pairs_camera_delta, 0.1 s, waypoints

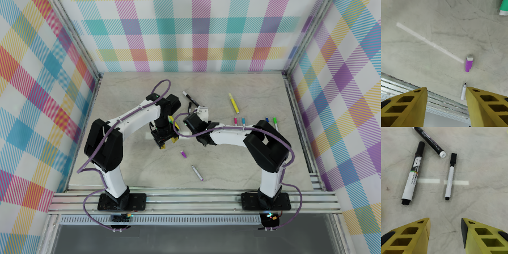R 55 -12 1023, 2 -27 96, 100 -5 -4, 33. L -98 74 928, 10 66 74, 83 -47 30, 42. Camera 952, -1 -50 -87

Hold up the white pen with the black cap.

R: position x=+4 y=-33 z=+31 rotation rx=-0.9 ry=+1.2 rz=+5.1 grip=+1 | L: position x=-2 y=-9 z=-14 rotation rx=+2.4 ry=+0.5 rz=-0.2 grip=+1
